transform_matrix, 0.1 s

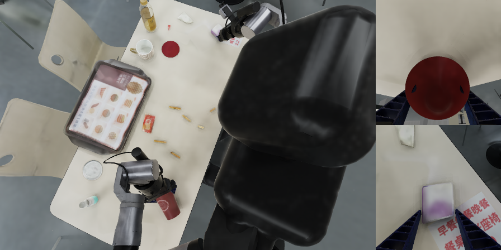R 252 -536 25, 52 -25 -82, -44 -90 0, 62. L 185 289 37, -35 29 -89, -64 -77 1, 78. Camera 161 97 928, 7 -15 -99, -92 -40 0
right matrix: 0.730 -0.445 0.520 0.252 -0.365 -0.896 -0.254 -0.536 0.578 -0.004 -0.816 0.025; gripper: 0.062
left matrix: 0.683 -0.641 -0.350 0.185 -0.574 -0.767 0.286 0.289 -0.452 0.005 -0.892 0.037; gripper: 0.078

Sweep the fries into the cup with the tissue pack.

right matrix: 0.730 -0.444 0.520 0.253 -0.363 -0.896 -0.255 -0.537 0.579 -0.002 -0.815 0.025; gripper: 0.057
left matrix: 0.683 -0.641 -0.350 0.185 -0.574 -0.767 0.287 0.289 -0.452 0.005 -0.892 0.037; gripper: 0.075
